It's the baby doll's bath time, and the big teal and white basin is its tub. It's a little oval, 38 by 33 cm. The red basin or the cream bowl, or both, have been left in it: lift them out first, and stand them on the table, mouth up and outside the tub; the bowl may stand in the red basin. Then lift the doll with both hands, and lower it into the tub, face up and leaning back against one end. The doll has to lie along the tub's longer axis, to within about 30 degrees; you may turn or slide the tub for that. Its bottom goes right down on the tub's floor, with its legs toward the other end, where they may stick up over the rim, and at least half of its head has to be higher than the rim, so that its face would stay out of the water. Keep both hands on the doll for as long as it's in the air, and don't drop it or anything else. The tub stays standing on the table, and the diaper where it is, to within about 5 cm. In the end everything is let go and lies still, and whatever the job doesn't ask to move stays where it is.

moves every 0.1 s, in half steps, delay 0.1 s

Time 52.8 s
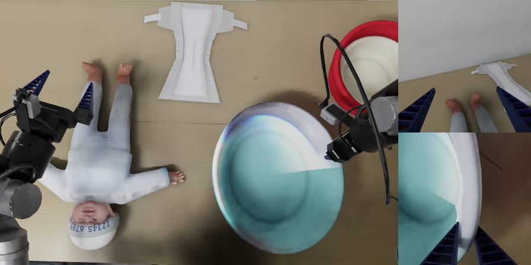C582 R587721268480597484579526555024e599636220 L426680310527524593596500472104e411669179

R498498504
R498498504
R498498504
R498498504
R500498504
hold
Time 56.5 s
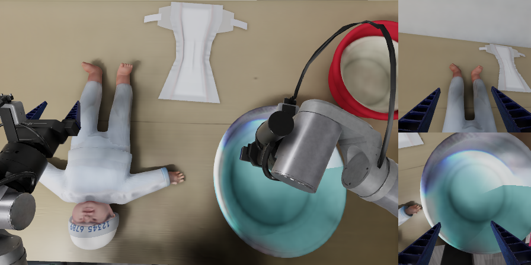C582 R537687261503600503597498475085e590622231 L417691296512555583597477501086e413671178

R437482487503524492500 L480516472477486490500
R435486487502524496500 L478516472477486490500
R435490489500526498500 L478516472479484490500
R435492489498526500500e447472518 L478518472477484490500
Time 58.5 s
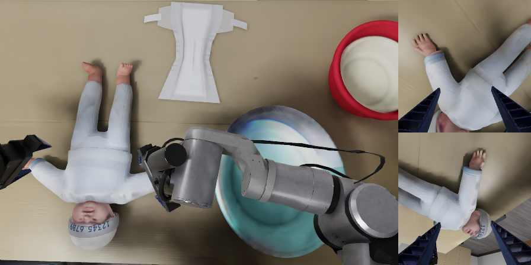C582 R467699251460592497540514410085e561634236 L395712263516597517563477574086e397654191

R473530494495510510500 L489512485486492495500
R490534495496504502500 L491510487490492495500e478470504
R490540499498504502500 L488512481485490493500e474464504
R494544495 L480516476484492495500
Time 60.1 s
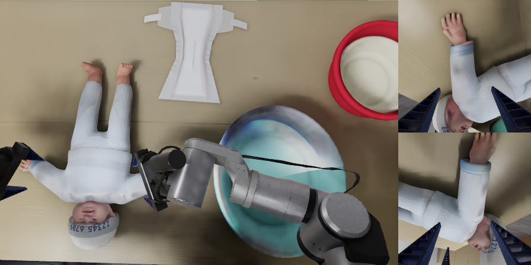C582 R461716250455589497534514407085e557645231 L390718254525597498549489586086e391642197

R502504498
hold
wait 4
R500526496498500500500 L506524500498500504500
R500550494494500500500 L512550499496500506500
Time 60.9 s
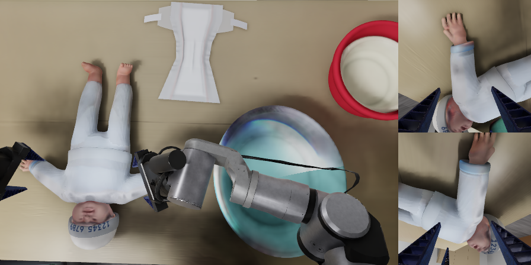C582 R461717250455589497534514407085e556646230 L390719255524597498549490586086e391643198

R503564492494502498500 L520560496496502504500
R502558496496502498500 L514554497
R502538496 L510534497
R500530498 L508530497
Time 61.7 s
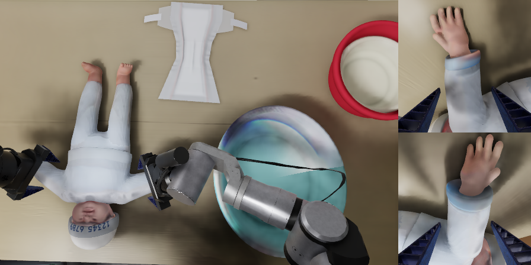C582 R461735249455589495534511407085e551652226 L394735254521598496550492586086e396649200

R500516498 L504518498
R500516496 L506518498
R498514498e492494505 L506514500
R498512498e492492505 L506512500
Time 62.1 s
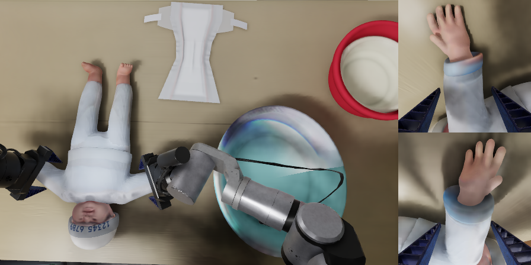C582 R461738248455589494534511406085e550653225 L394738254521598496550492586086e397650200

R502510504 L506512498
R500510500 L506514498
R498506500 L504512498
R498504498498500500460 L502506498498500500460
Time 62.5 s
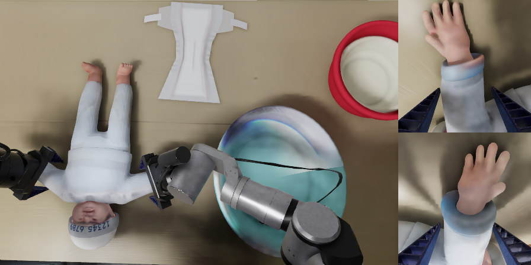C582 R461740249455589495534511407085e549653225 L395740254521598496550492586086e398650201

R498500498498500500460 L502502500498500500460
R498498500498502500460 L504502500498500500460
R498498500498502500460 L502502500500500500460
R498498500498500502460 L502502498500500500460
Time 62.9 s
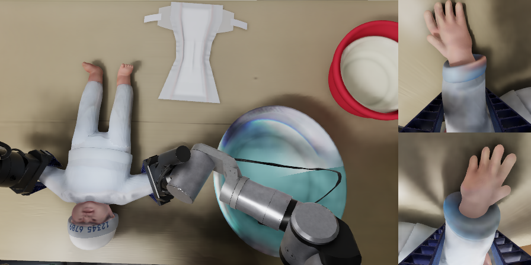C582 R461740249455589494534511407063e549653225 L395740254521598496550493586060e399650201

R500498500500500502460 L504502498500500500460
hold
hold
hold
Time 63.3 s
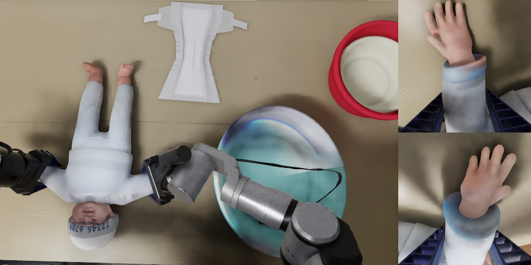C582 R461740248455589494534511406062e549653225 L395740254521598496550493586060e398651201

hold
R502476502502500494490 L502476500500500504490
R506452502503500488490 L502452500501500508490
R504426504507498485490 L498426506503502510490
R508416503507496483490 L501414508505504512490
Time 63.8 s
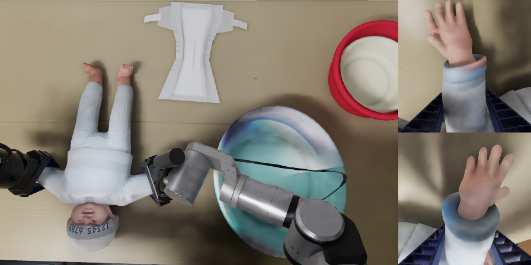C582 R463734248461592495533509406062e550649228 L395734253517598495550496587060e396649197

R514410503507496483490 L507408507505504514490
R518410503507496483490 L513408507505504512490
R528410504507496485490 L527408508503504508490
R536410503505496488490 L537408505e474446506
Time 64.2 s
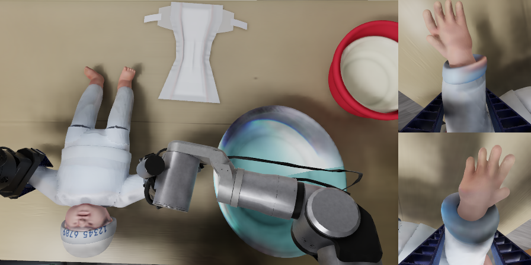C582 R467717249473596498535508407062e552638234 L398717253509599496550499587060e390644194

R549414506504496494490 L551410508500502498490e477442514
R555416506502496500490 L559414505498502494490
R563420505 L569418506495502492490
R561420505502494500490e560474501 L569418506495502492490
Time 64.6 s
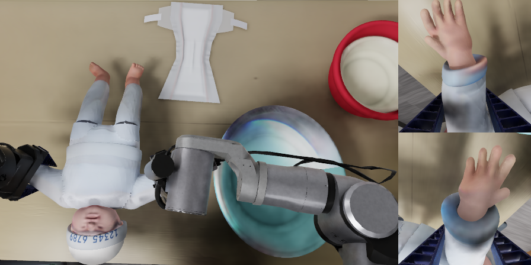C582 R478700250477597498537507407062e561629238 L409699253512599493549500587060e387635196

R563420505e558476497 L571418506497502490490e499452532
R560422503 L570420502495502490490e496444530
R558424503500496502490 L569422504495502490490
R558424503 L569424504497502490490
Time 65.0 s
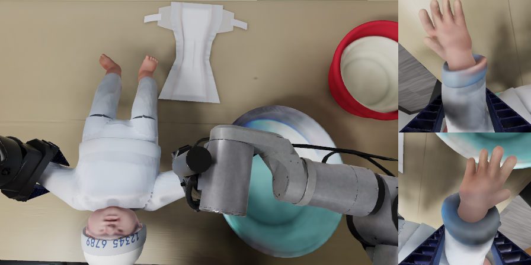C582 R492684251478597497539506408062e573623237 L423683252519597487548502588060e388628203

R544440502 L556438503499502492490e506462526
R532454503502496502490 L543452505500502494490e501460518
R514474501 L522472504
R500488500 L508488505
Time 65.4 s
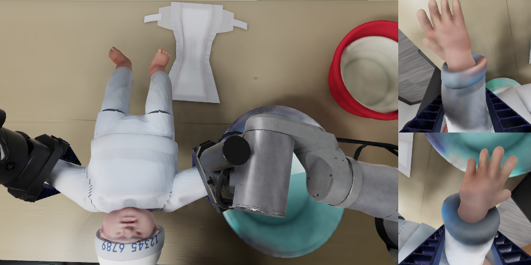C582 R501674251477597497540506408062e581617236 L433673253524596485547502588060e389622208

R496496498 L504494502
R496496498 L504494502
R496496498 L504494502
R496496498 L504496502
R496496498 L504496502
R496496498 L504496502
R518496499500496502490 L530494498504502498490
R540494499500492502490 L556492493504502496490
R556494499500492502490 L572492492504500496490
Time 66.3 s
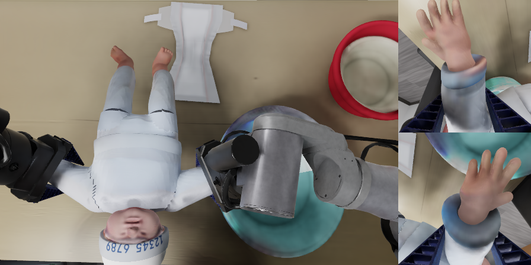C582 R504673252477597497542507409062e584616235 L436672252524596485547502588060e390621209

R560496499500492502490 L575492490502498496490e505476512
R560498499498494502490 L575492490e505468514
R558498499498494502490 L571492488502498498490
R560498499500494502490 L575492488502498496490
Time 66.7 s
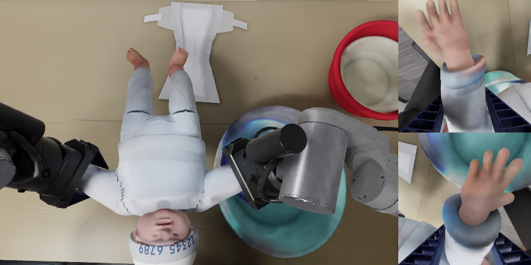C582 R518672252477597496546508412062e594616230 L450671250525596486543502590060e391619212

R560496499500494500490 L575492488502498494490
R560496499498494500490 L575492488502498496490e516484523
R560498497498494502490 L575492488502498496490e518480525
R558498495498494502490 L573492486502498496490
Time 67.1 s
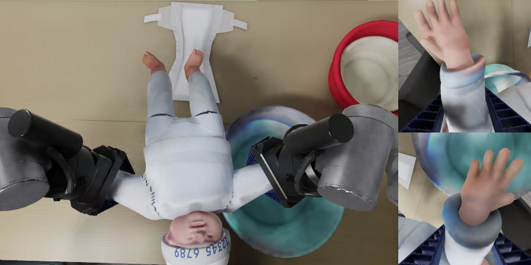C582 R531672253478597495551507414062e603614223 L464671247527595487539502592060e395619216

R560498495 L573494484502498496490
R560498493498496502490 L573492484502498496490
R560498493498494502490 L573492482502498496490
R558496493 L573492482504498496490
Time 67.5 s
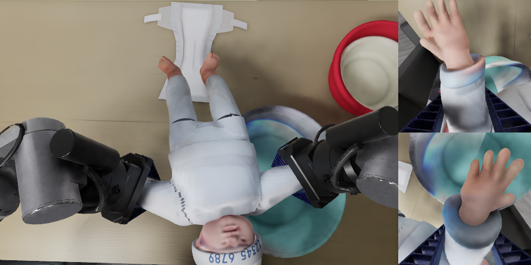C582 R545672252477597494554508416062e610612216 L477670244529595487536502593060e401619222

R557496491498496502490 L573492480504498496490e532492529
R557498489498494502490 L572492478502498496490e536492529
R557498489 L572492478502498496490
R557498487498496500490 L572492476502498496490
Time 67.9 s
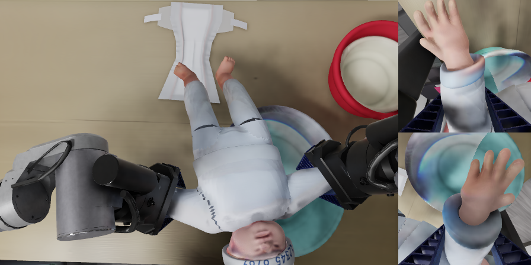C582 R559671251477597493558508419062e616609208 L493669239530595488531502595060e409619228

R557498485498496500490 L570492476502498496490
R557500485498496502490 L570492474502498494490
R557500485498496502490 L570494474502498494490
R555504486496496500490 L570498474500498496490
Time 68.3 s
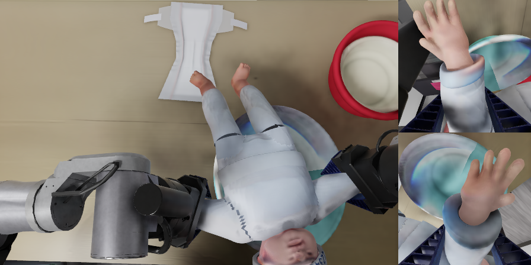C582 R570671249478597492561508421062e619606202 L504669234532594489528502596060e417620233

R555508486496496498490 L570502474500498496490
R553518486496496496490e507486483 L566512477498498496490
R551524486494496496490e503490490 L566518477494498496490
R539540489491498493490 L555534484490498495490
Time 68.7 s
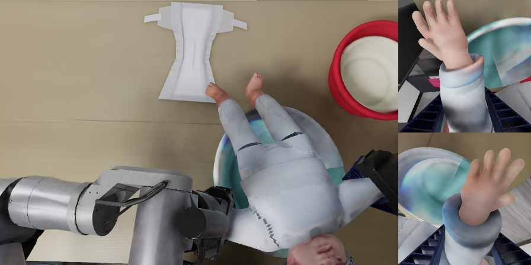C582 R582673246480597489565505424062e621604198 L517672229533594487524505597060e427622237

R527552492489498491490 L543546488488498495490
R510564495487498489490 L526558494484500497490
R500568496487500487490 L516560501482502497490
R494568498487500485490 L512560505480500498490
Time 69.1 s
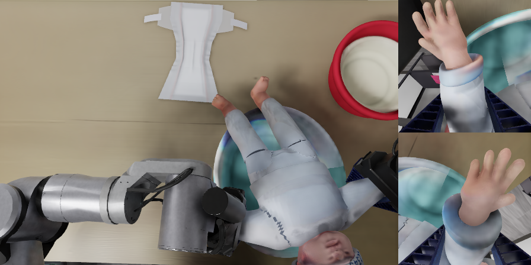C582 R588685245489598482566494426062e619609202 L522683227533592478524515596060e433629237

R494564500485498483490 L512560505478500498490
R492560503482498481490 L513558507476502498490
R492556503484496479490 L513552509476502498490e533542489
R492534501489498489490 L511528507486500499490
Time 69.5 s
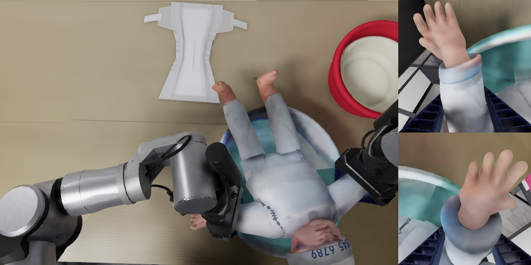C582 R587698246503596473566477428062e613618212 L523696228531587462525531592060e436637235

R492526501489498491490e471502534 L513520507486500497490
R494530502489496487490e463500539 L513522511484502497490
R494532502491496485490 L511524509484500499490
R496520498493498491490 L513512507492500499490
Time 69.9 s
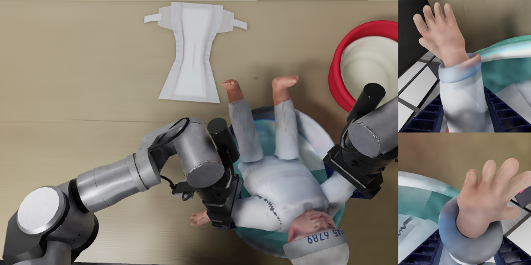C582 R586704248513593467565467432062e606621219 L523703229530582451525543587060e442642234

R498514498493498493490 L511508507494500496490
R500514498493498493490 L511510507494502496490
R498516498494498495490e478496520 L511508507494502498490
R500514498494498495490e480490520 L510506505494502498490
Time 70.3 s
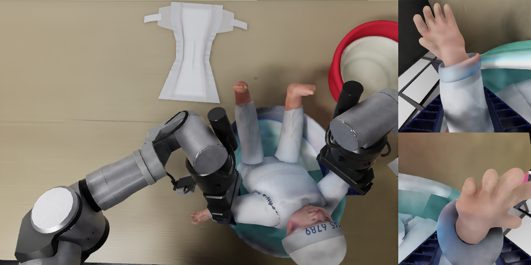C582 R586708248519591464565460435062e601623223 L523706230529578445525549583060e447643233

R500512498496500494490 L511508507
R498512500496500494490 L509510507498500498490
R498512500496500494490 L507512509496500498490
R500510500 L505512510
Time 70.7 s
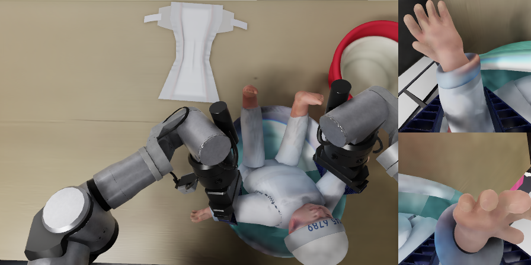C582 R585710249523589461565456437062e598622226 L524707230528575440527554580061e451643233

R502504498e493490509 L505508510
Re495490506 L503508510
L503508510
L503508510
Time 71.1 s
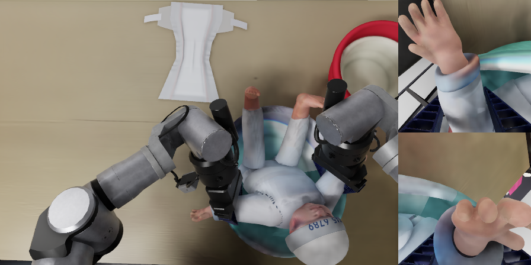C582 R585710249523589461564456437062e596622227 L524707230528574440527554580061e453643233

L503508510
L503508510
L503508510
L503508510
R502506498 L499510510509504507490
R502508496502502500490 L497514510513510515490
R502510496504502502490 L493516513518514519490
R502512496506502502490 L493518513518514519490
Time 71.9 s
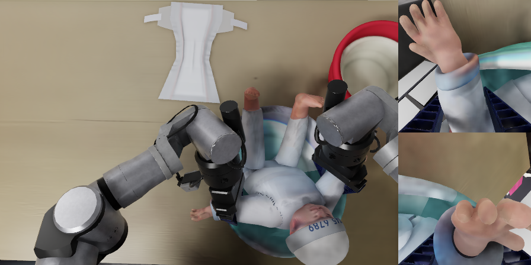C582 R586711249523589462564456437062e597621227 L524708230520578441528553580061e456641233

R500512496506502502490 L491518515518512519490
R498514496506502502490e510488495 L491518515518512519490e537468505
R498514494504502504490e510488495 L491518517516512519490e540466503
R495512492504502504490 L489520517518512521490
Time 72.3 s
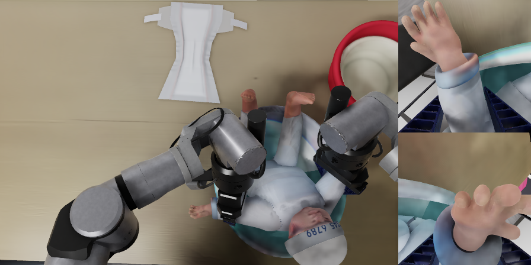C582 R587712249522591466564460435062e599620225 L522709230504584447531550581061e463636234

R493508493 L493518517513506511490
R493508493 L495514516508500503490
R496506494 L495512518506498502490
R496506494 L497512518506498502490
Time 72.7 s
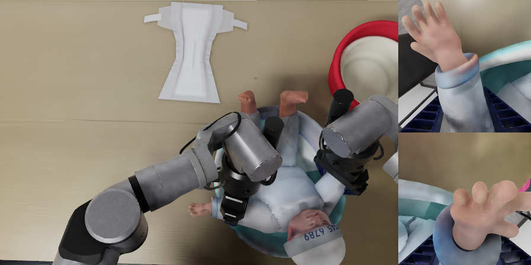C582 R587713249522592468565462434062e601619225 L522710230496586450532549581061e468634234

R495506492 L497512516506498502490
R495506492 L497512516506496500490
R496506494 L497512516506496500490
R496506494 L497512516506498500490
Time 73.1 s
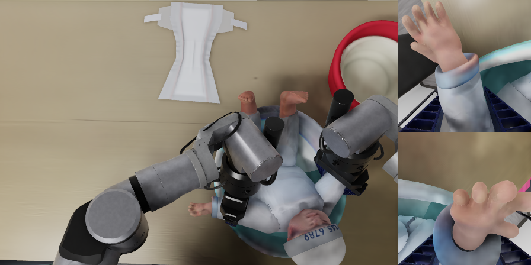C582 R587713249521592468565462434062e601619225 L522710230496586450532549581061e468633234

R495506492 L497512516506498502490
R495506492 L497512516506498502490
R495506492498502500521 L497512516506498500523
R495506492498502500521 L497512516506498500523
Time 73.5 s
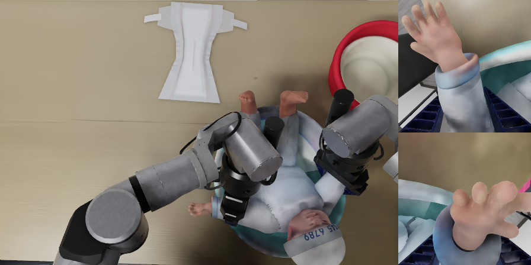C582 R587713249521592468565462434063e601619225 L522710230496587450532549581063e468634234

R496506494498502500516 L495512516506498502518
R508502495 L495504506
R506502496
R504500496
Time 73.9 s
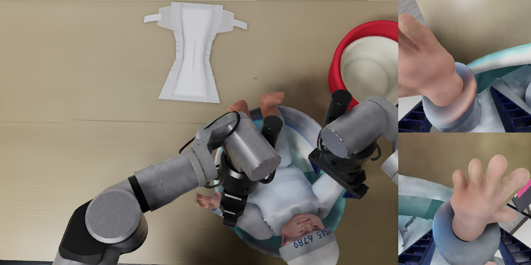C582 R585714248520592467564462434081e601619225 L521711232496588452531546583082e468633234

hold
R498478504502500500500 L499474510503500492500
R493456511504500500500 L498448520507500483500
R486436519508498501500 L488426527508502477500
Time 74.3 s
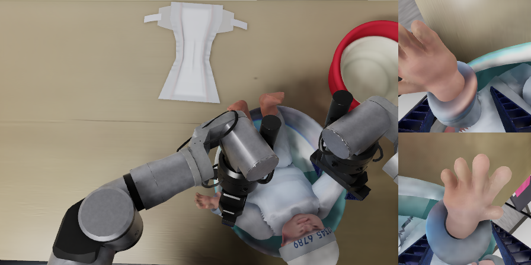C582 R586711248521592467564462433081e601618224 L521708233499589454532544584083e464632235

R486428519510498501500 L482416524510504475500
R499422518512498505500 L458414521514504477500
R509418517513498507500 L439414513516504479500
R529416514515498509500 L426418506519504482500e377452494
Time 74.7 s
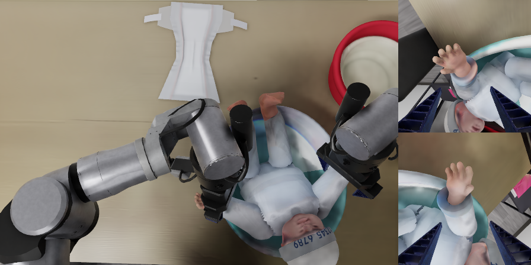C582 R586694251519595474565468431081e606608219 L512689240515592464540528587083e441624239

R541418513517498511500 L426420504519506482500e384450481
R549420512517498511500 L438434505515506485500
R547422510517498513500 L450448504513502489500
R531446508513500509500 L474474498505500494500
